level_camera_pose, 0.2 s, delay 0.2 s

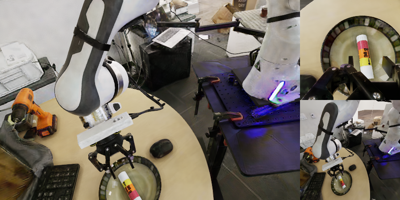R -147 509 216, 28 82 -50, -88 0 -48, 56. Camera 616, -9 70 71, 99 12 0
R463627304528582450412500452056

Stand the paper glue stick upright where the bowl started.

R463638300532582453417501444056
